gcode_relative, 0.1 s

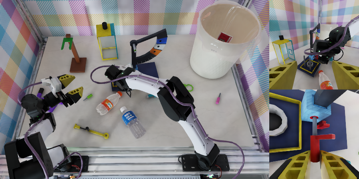R 397 -7 49, 56 -29 -78, 13 -90 42, 15. L 277 237 240, 61 -79 7, -79 -61 1, 63. Camera -166 -6 948, 50 1 -87, -1 -100 -1

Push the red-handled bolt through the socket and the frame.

T1 G91 G1 X1.8 Y1.1 Z-0.1 A0.0 B0.0 C0.0 S0.2
T2 G91 G1 X0.0 Y0.0 Z0.0 A0.0 B0.0 C0.0 S63.4
